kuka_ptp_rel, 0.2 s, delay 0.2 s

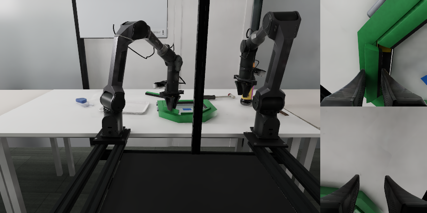R joints 3 83 -51 1 64 79, 234 -286 117, -1 0 -100, -98 -21 1, 38. L joints -47 105 -64 -5 60 -97, 197 63 58, -13 4 -99, 76 -64 -13, 22. Camera -757 90 386, 95 3 -32, 3 -100 -1

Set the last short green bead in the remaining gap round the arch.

R: GRIP(38.3)
L: PTP_REL {A1 -0.02, A2 1.75, A3 -1.94, A4 0.04, A5 1.31, A6 -0.70}
L: GRIP(8.5)
